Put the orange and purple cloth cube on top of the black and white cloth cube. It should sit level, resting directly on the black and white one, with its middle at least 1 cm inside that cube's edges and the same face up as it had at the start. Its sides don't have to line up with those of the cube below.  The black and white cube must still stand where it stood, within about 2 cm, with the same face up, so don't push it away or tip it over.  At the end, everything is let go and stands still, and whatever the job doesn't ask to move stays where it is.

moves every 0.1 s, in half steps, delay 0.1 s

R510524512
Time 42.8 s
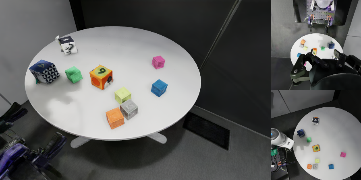C548 R422514330503600500411502546088e362431227

R524550524
R534572537
R532562530
R537566531499502501500
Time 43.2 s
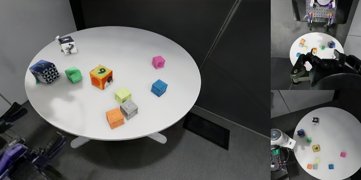C548 R424519333503600501411502546088e364430230

R543568533
R547574538
R538558529
R540562531
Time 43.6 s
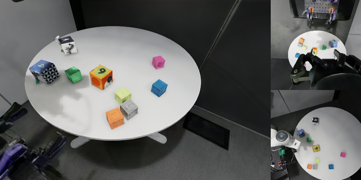C548 R429531338502600500412501547088e369428240

R543564533500500500500
R548570539
R542556531
R543560533
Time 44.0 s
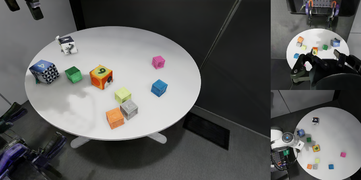C548 R432539342502600501412501548088e374427247

R547562540
R553568546499498499500
R546554536
R547558538497498500500
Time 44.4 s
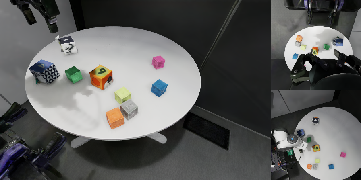C548 R437550346501600501413501549088e381427257

R551562542
R554570547500498500500
R547556538
R548562539
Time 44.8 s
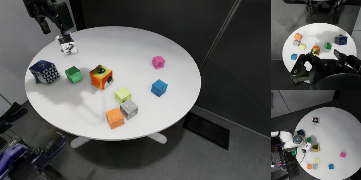C548 R441557350501600501413501549088e386429266

R549566542
R553574549500500500500
R544558540
R544564543
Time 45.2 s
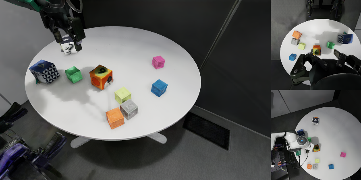C548 R445567355501600500413501550088e392432275

R547566546
R552574550
R544558540
R546564542
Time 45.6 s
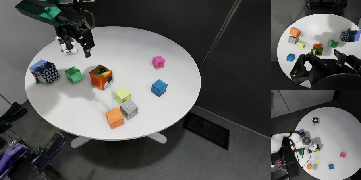C548 R451578360501600500413501550088e399438285

R546568545501500501500
R549570547
R543560542
R539556541
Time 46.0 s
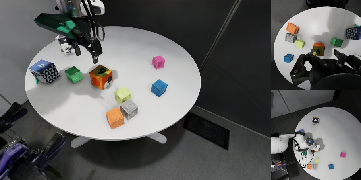C548 R455585364501600500414501551088e404443291

R536548538
R531542537
R530536533
R527530530
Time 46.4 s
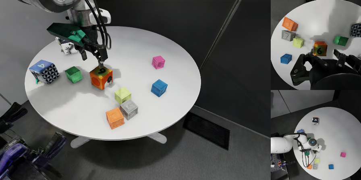C548 R458593367501600499414501551088e408449297

R522526526
R521522525
R521520522
R519518520
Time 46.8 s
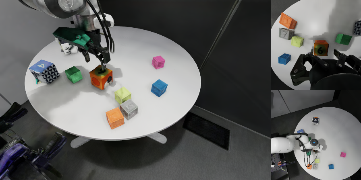C548 R460597369501600499414501551088e410452300

R519518520503500503500
R516514518
R515508516
R511504515
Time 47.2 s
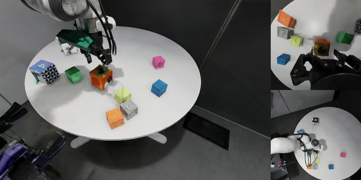C548 R461598370501600499414501551088e411454301

R509502514
R508500512
R506500511
R506502508
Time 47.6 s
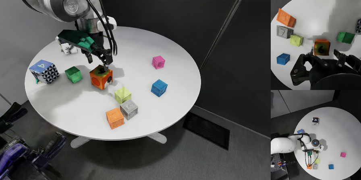C548 R462599371501600500414501551088e411455301

R503502506
hold
hold
hold
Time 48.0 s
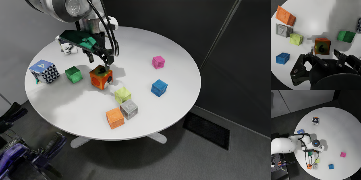C548 R463599372500600501414500551088e412455302

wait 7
R503506500
R506514503
R506522505
R507530507
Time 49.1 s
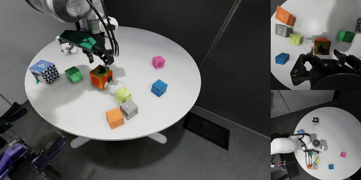C548 R463599372500600500414500551088e412456302

R506534508
R505536507
R506536508
R506536508
